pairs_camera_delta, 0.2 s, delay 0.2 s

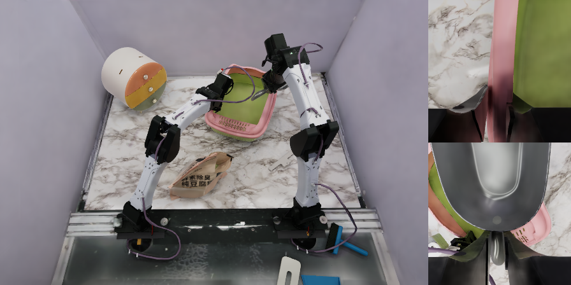R 215 -212 920, 19 3 98, 53 84 -13, 17. L -14 -180 1091, -3 -27 96, 94 32 12, 21. Camera 951, -2 -49 -87

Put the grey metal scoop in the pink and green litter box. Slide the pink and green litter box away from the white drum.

R: position x=+0 y=+0 z=+0 grip=-17 | L: position x=+2 y=+8 z=+0 rotation rx=-1.3 ry=-0.6 rz=+1.0 grip=-21
